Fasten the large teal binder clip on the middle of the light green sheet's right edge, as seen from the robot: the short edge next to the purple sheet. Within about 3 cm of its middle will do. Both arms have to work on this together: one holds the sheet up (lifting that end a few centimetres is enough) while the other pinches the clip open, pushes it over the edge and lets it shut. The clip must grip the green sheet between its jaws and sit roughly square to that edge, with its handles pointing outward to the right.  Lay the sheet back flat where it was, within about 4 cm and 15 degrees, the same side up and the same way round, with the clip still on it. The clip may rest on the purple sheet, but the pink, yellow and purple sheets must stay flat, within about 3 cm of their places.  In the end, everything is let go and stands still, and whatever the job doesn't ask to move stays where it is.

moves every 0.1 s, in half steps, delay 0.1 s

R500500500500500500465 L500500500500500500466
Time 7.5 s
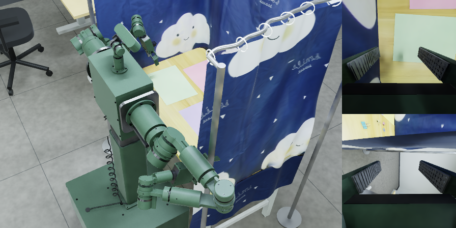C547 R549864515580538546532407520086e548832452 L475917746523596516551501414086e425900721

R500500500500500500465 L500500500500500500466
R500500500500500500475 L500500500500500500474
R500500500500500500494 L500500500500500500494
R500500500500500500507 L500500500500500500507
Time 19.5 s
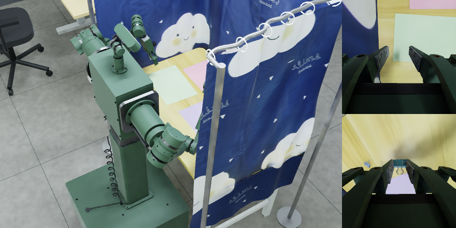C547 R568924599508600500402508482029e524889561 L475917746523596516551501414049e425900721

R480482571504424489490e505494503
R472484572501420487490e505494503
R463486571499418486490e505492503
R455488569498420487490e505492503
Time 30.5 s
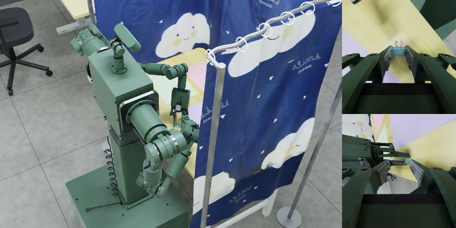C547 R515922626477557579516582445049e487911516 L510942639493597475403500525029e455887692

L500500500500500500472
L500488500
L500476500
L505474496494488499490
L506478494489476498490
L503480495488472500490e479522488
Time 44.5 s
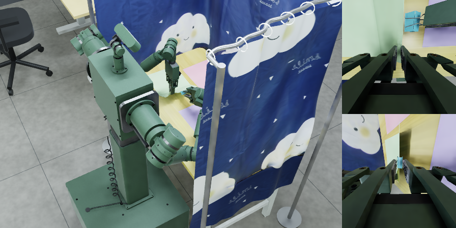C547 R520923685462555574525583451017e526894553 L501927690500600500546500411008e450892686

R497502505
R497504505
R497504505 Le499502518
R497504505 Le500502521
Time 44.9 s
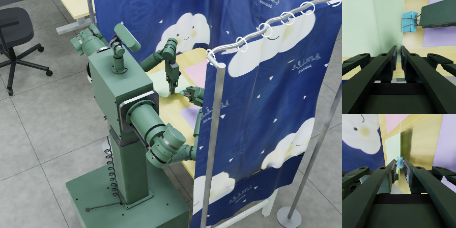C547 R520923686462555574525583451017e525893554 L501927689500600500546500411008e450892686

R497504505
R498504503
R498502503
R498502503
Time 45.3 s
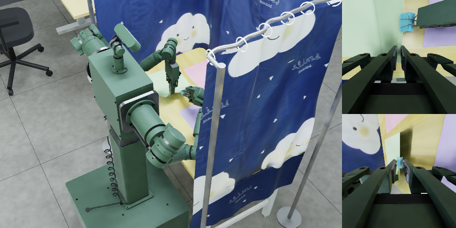C547 R519924687462555574525583451017e525893555 L501927690500600500546500411008e450892688

R498504503
R498504503 Le499500518
R498502503 Le499500518
R498502503
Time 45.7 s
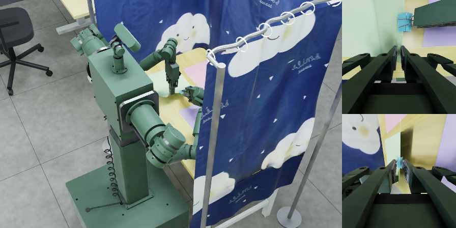C547 R519925688462555574525583451017e525893555 L501927689500600500546500411008e450892690

R498502503
R498504503
R498504503
R498502503
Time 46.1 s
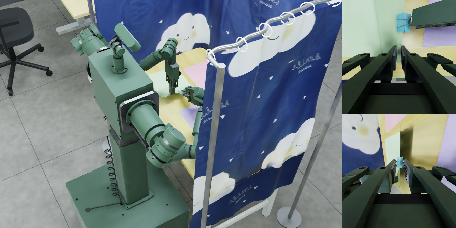C547 R519925688462555574525583451017e525893556 L501927690500600500546500411008e450892690

R498502503
hold
Le499500513
Le499500513
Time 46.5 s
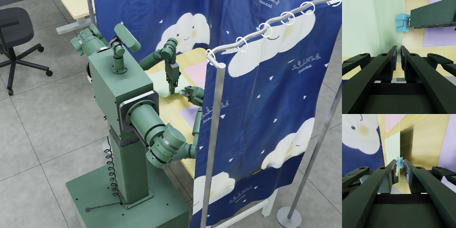C547 R518926689462555574525583451017e524892556 L501927689500600500546500411008e450892691

hold
hold
hold
hold
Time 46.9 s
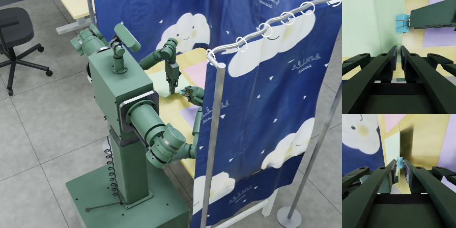C547 R518926689462555574525583451017e524892556 L501927690500600500546500411008e450892692

hold
R500500500498500499531
R500500500498500499531
R500500500500500500528
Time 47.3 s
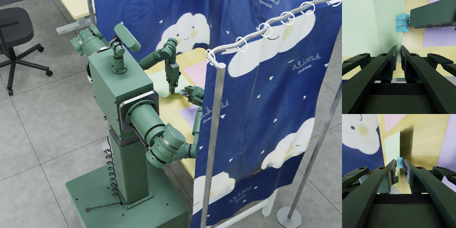C547 R518926689462556574525583451028e524892556 L501927690500600500546500411008e450892692

R500500500500500500509
hold
hold
hold
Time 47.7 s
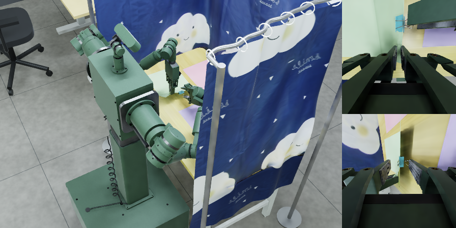C547 R518926689462556574526583451045e525892556 L501927690500600500546500411008e450892692

R505494491
R510488483
R516478472
R518472464
R523470460
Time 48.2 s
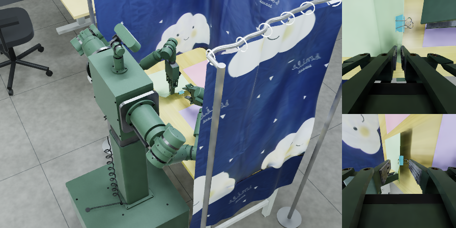C547 R521922684462556574526583451045e526893554 L501927690500600500546500411008e450892692

R524468458
R514482476
R503496495
hold
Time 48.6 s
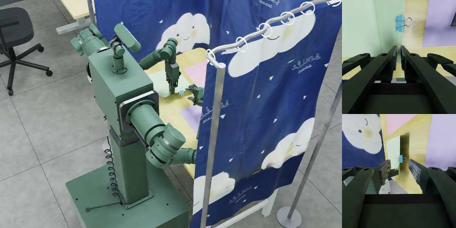C547 R524917678462556574526583451045e529894550 L501927690500600500546500411008e450892692

hold
L501512498
L501524494
L500520496
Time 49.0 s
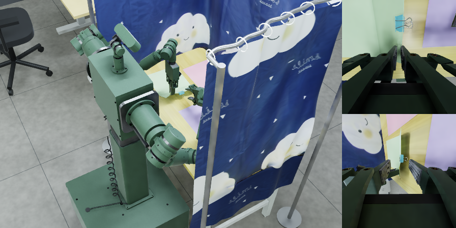C547 R524917678462556574526583451045e529895550 L502928689500600500546500411008e449893693

L500518496
L503524495
L500522496
L499522497
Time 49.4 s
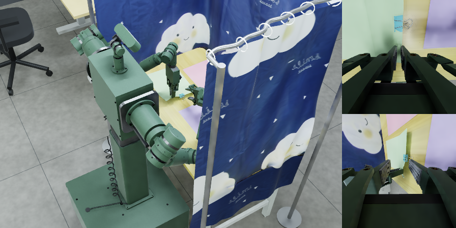C547 R524917678462556574526583451045e529895550 L502933688500600500546500411008e447894692

L502526497
L501520498
L498518499
L498524499
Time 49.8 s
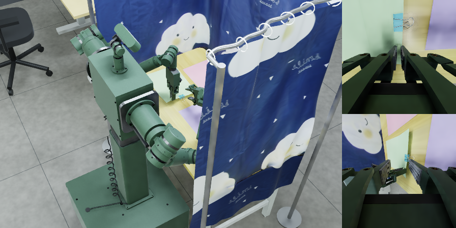C547 R524917678462556574526583451045e529895550 L503937687500600500546500411008e445896693

L499522502
L499516502
L498510499
L498508499
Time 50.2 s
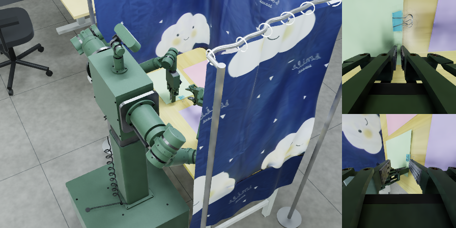C547 R524917678462556574526583451045e529895550 L503941687500600500546500411008e443897693

L500506500500500500517
L500502500500500500517
L500500500500502500515
L499500502500502500505
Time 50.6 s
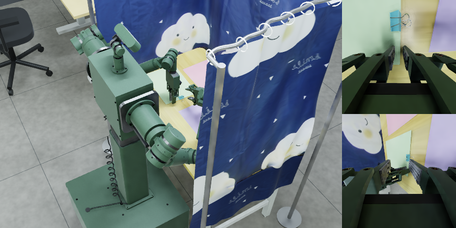C547 R524917678462556574526583451045e529895550 L503942687500600500546500411021e443898693

hold
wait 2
L500488500
L500476500
L501460498
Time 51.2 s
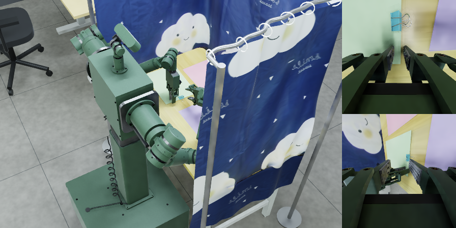C547 R524917678462556574526583451045e529895550 L502940688500600500545500411022e444897693

L501450498
L503440499500498500516
L502432501500498500516
L503434499499500497525
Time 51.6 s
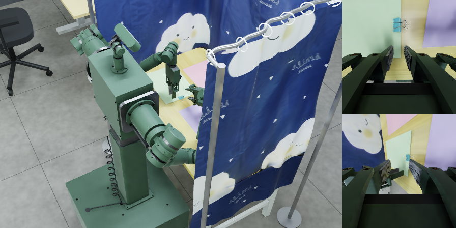C547 R524917678462556574526583451045e529895550 L502929688499600500546500411030e449893692

L503440499499500497517
L503468499500500500511
L503492499
hold
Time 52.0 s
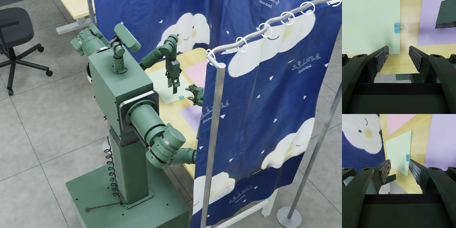C547 R524917678462556574526583451045e529895550 L502920688500600500546500411049e454888690

hold
hold
hold
hold
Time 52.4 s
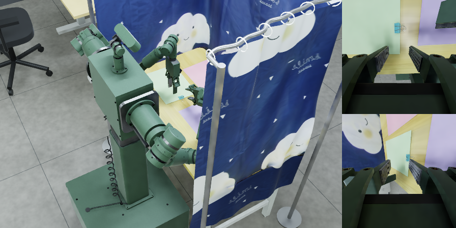C547 R524917678462556574526583451045e529895550 L502920688500600500546500411049e454888690

hold
hold
hold
hold
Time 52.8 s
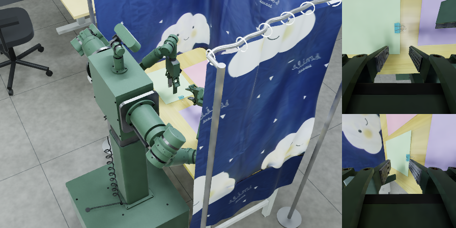C547 R524917678462556574526583451045e529895550 L502920688500600500546500411049e454888690

hold
hold
hold
hold
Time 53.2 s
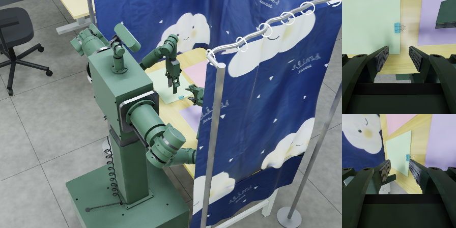C547 R524917678462556574526583451045e529895550 L502920688500600500546500411049e454888690

done
